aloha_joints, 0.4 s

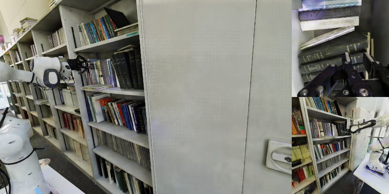R joints -22 -46 38 -149 31 195 89, 513 120 651, 100 -7 -6, 6 -2 100, 29. Camera -116 -828 621, 78 58 -22, 58 -81 -9
[-0.384, -0.798, 0.664, -2.600, 0.550, 3.398, 1.547, 0.33]

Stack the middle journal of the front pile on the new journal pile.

[-0.498, -0.939, 0.878, -2.642, 0.647, 3.364, 1.647, 0.33]
